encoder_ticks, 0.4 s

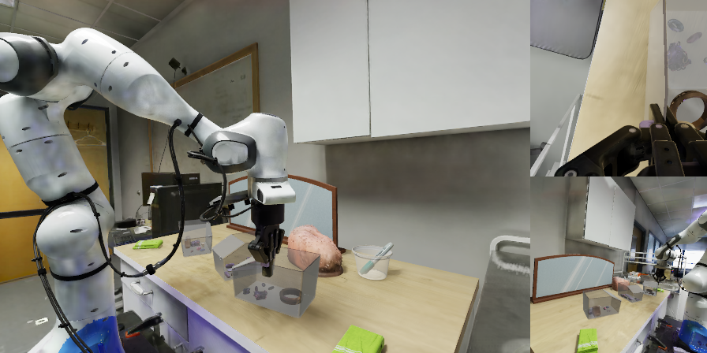R joints -24 -20 -24 -145 -5 126 31, 287 -304 115, 4 7 -100, 97 24 6, 4. Camera -133 -703 352, 72 69 -4, 69 -72 -3
1771,1823,1773,393,1996,3483,2402,4

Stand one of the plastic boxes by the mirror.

1775,1736,1835,535,2000,3278,2476,0
